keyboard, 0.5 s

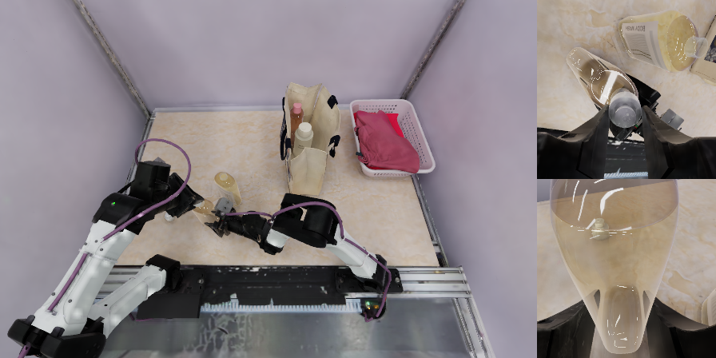R -227 805 315, -93 3 38, 38 1 93, 47. L -240 662 311, 15 80 58, 78 -46 43, 30. Camera 854, -3 86 50, 100 3 0

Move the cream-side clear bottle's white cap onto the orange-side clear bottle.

R> x45 L> d2 f3 s1 i2 e7 j5 x30
